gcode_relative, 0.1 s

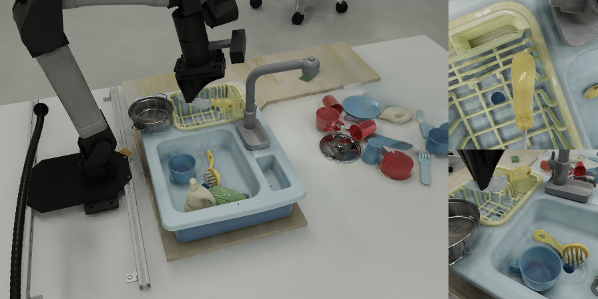R 223 48 145, 16 -8 -98, -37 -93 1, 2. Camera 81 -704 701, 21 70 -68, 96 -29 0

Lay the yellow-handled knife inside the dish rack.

G91 G1 X-0.4 Y1.0 Z-10.2 A0.1 B0.1 C0.4 S0.0
